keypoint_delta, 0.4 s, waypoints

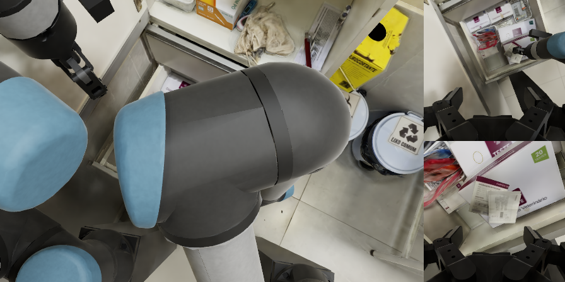R -91 898 124, -24 97 5, 46 16 -87, 85. L -202 438 220, -1 100 3, 64 2 -77, 85. Camera 758, 0 97 23, 100 0 0

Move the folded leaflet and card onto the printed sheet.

R498505490499500498498499497 L500500500
